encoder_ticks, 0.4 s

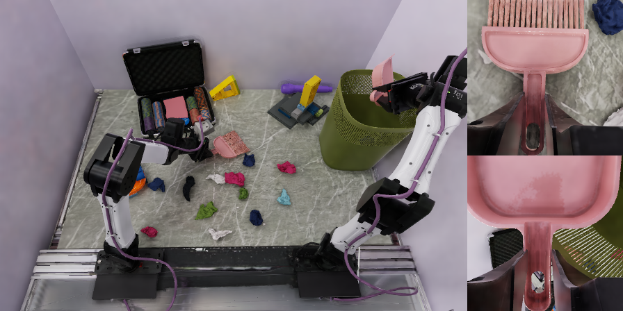R joints -33 93 110 -60 -27 52, 384 -428 368, 80 3 -59, -56 -29 -77, 26. L joints -19 112 55 19 36 18, 395 69 37, 40 -76 -51, -85 -52 12, 22. Camera -180 9 947, 52 -3 -85, -2 -100 3
1677,3101,3301,1367,1739,2635,26,1831,3328,2670,2259,2457,2253,22

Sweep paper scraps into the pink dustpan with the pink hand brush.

1729,3094,3346,1302,1748,2165,0,1774,3267,2808,1984,2477,2387,0
